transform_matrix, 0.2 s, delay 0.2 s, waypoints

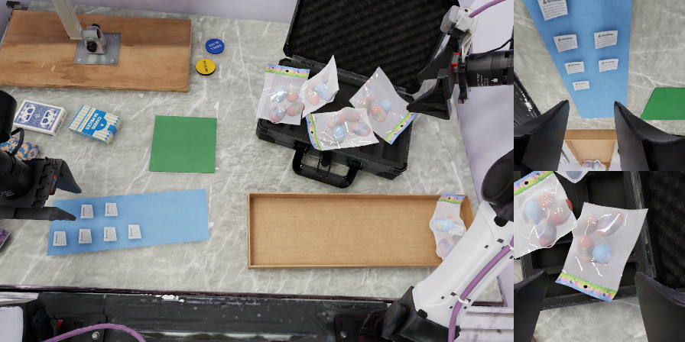R 440 -367 170, 33 73 -60, 90 -43 -3, 86. L 210 275 103, -1 -7 -100, 100 -2 -1, 46. Camera 13 4 707, 41 -9 -91, 0 -100 9
right matrix: 0.281 0.902 0.329 0.440 0.532 -0.432 0.728 -0.367 0.798 -0.030 -0.601 0.170; gripper: 0.086
left matrix: 0.020 1.000 -0.007 0.210 0.997 -0.020 -0.074 0.275 -0.074 -0.005 -0.997 0.103; gripper: 0.046

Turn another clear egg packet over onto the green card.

right matrix: 0.277 0.903 0.328 0.442 0.523 -0.428 0.737 -0.362 0.806 -0.032 -0.591 0.170; gripper: 0.087
left matrix: 0.024 1.000 -0.010 0.210 0.997 -0.025 -0.075 0.274 -0.075 -0.008 -0.997 0.104
